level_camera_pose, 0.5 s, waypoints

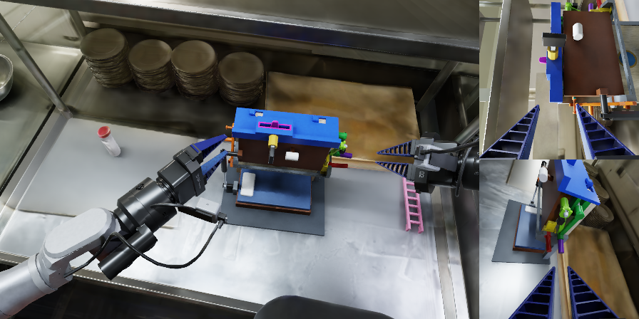R 311 629 377, -74 53 41, 17 -45 88, 19. L -33 575 371, 74 3 67, 0 100 -5, 53. Camera 851, 0 86 51, 100 0 0
R578657344426553541517455588019 L492644343574503567500600495053

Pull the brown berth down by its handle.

R577657343430551549518446582019 L455642337572508569488599501054
